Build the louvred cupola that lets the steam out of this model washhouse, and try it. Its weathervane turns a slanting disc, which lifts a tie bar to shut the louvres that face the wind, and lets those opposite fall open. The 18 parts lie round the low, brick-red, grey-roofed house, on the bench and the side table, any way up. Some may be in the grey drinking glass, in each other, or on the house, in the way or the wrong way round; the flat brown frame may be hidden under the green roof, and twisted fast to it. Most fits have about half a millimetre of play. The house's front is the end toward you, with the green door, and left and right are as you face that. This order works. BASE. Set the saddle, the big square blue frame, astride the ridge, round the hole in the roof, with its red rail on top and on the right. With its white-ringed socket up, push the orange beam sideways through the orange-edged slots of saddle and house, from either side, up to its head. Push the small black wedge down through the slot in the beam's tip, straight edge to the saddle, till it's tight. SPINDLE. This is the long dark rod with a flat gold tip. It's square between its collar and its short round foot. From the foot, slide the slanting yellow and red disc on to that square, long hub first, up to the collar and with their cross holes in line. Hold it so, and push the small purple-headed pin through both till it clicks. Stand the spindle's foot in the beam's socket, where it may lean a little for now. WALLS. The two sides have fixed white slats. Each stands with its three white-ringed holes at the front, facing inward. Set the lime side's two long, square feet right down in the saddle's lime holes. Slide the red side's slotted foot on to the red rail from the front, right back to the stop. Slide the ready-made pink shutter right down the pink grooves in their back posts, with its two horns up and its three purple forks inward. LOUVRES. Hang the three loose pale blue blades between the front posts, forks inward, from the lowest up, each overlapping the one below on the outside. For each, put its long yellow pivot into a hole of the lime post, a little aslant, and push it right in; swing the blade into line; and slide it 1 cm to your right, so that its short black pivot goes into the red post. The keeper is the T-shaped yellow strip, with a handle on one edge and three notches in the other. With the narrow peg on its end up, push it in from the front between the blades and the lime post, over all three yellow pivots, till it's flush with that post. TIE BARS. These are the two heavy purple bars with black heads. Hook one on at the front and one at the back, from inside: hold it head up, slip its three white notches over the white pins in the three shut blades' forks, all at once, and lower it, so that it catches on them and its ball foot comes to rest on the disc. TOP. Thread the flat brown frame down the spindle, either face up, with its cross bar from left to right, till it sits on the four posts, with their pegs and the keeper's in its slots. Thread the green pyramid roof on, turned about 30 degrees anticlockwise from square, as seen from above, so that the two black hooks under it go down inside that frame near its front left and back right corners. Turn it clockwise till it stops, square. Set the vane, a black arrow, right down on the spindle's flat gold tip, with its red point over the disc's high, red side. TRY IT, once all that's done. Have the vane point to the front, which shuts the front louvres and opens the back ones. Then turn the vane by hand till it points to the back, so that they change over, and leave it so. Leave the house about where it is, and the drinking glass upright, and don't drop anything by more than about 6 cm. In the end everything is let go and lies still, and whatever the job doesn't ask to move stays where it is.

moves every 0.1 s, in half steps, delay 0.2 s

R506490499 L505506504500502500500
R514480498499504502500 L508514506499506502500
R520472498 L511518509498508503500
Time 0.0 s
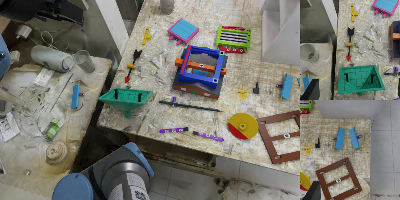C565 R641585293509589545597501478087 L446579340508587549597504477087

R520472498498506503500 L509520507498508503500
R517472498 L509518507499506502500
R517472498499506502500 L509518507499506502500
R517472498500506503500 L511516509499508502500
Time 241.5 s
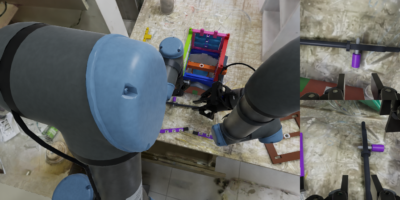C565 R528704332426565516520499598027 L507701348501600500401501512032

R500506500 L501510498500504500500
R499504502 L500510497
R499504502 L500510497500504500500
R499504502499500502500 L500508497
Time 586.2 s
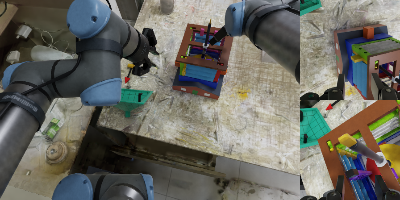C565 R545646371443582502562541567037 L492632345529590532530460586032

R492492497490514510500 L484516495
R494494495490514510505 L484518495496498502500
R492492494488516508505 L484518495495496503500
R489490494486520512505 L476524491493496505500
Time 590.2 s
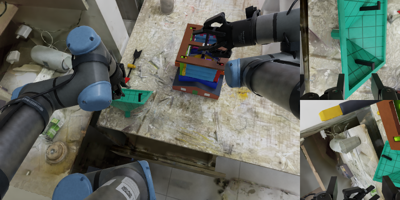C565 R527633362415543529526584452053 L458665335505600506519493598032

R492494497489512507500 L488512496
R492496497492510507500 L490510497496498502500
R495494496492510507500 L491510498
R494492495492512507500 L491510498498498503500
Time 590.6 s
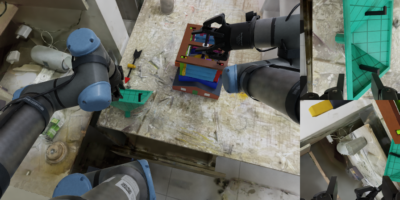C565 R525632361415541533518581444053 L456667334504600504518495598032

R494494495491512505500 L491508498
R494492498493510505500 L492508497
R496494499493508505500 L494506498499498502500
R494494498495508506500 L494508498
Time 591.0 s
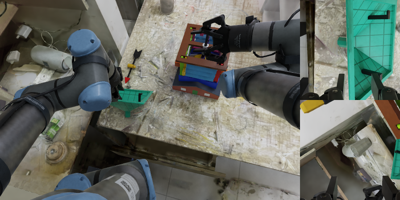C565 R524631361416540537511578439053 L454668334502600503518497598032

R495496496496506505500 L496506499
R497496498498504503500 L496504499
R498498499496504502500 L497504498497500500500
R498496499 L496506499
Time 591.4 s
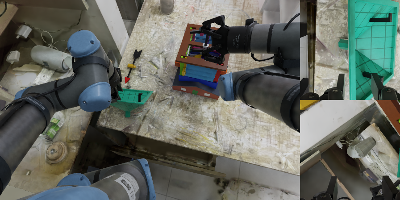C565 R523631360416539539506577436053 L453669333502600502517497599032

R498496499498504503500 L496506499
R498496499 L496504499
R498496499498504503500 L496504499
L496504499499498502500
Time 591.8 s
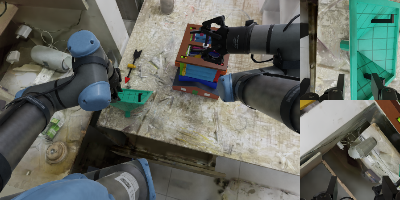C565 R523630360417538540503576435053 L453670333501600501517498599032

R498496499498504503500 L496504499
R498496499 L497506498
R497496498498504503500 L498504499
L497506498
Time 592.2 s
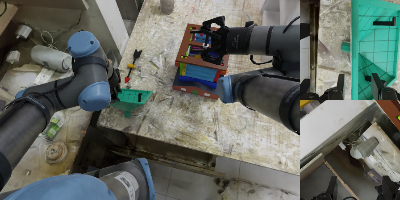C565 R523630360417538541501575433053 L452671333501600501516499599032

R498498499497504500500 L496504499
L498504499
hold
hold
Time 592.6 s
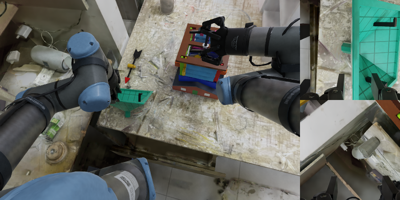C565 R522630360418538542499574432053 L451671333501600501516499599032

hold
L500508500
L500516500
L500522500
L500522500
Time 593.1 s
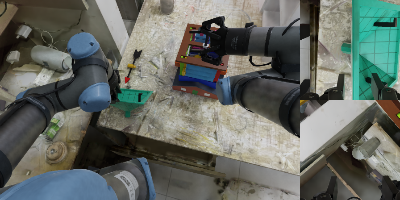C565 R522630360418538542499574432053 L451672333501600501516499599032

L500522500
L500522500
L500522500
L500520500
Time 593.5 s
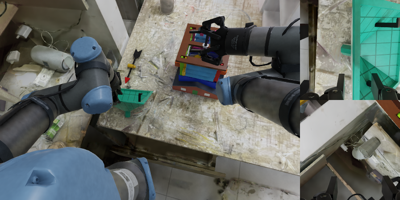C565 R522630360418538542499574432053 L451676333501600501516499599032

L500518500
L498516499
L498514499
L500514500
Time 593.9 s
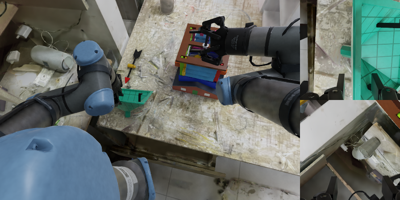C565 R522630360418538542499574432053 L451680333501600501516499599032

L500512500
L500512500
L500510500
L500510500
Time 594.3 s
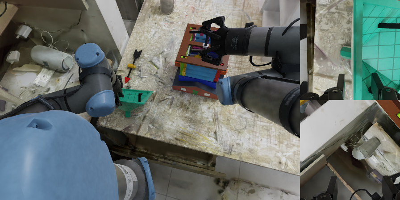C565 R522630360418538542499574432053 L451682333501600501516499599032

L500508500
L500506500
L500506500
L500506500
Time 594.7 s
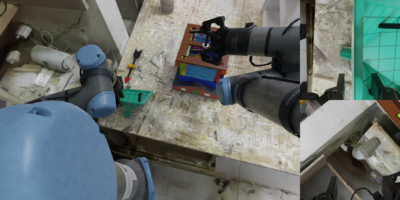C565 R522630360418538542499574432053 L451684333501600501516499599032

L501506498
L500506500
L500506500
L500506500
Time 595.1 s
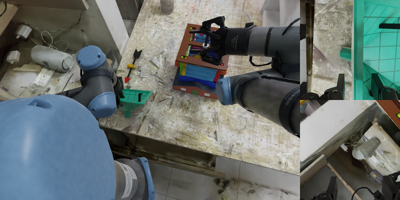C565 R522630360418538542499574432053 L451685333501600501516499599032

L500506500
L500506500
L500506500
L501504498
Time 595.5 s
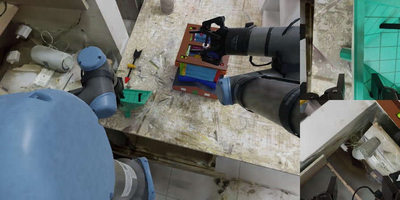C565 R522630360418538542499574432053 L451686333501600501516499599032

hold
L500502500
L500502500499500502487
L500502500499500502487
